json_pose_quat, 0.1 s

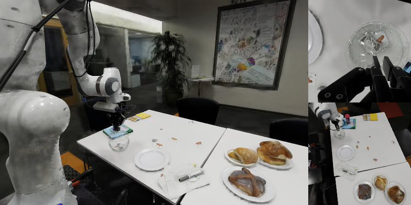R 433 179 136, 0 0 -100, -13 99 0, 14. Camera -99 -463 534, 78 55 -29, 57 -82 -3
{"arm": {"position": [0.433, 0.179, 0.136], "rotation": [0.001, -0.064, 0.998, 0.001], "gripper": 0.014}}

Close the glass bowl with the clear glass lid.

{"arm": {"position": [0.432, 0.180, 0.118], "rotation": [0.003, -0.065, 0.998, -0.001], "gripper": 0.000}}
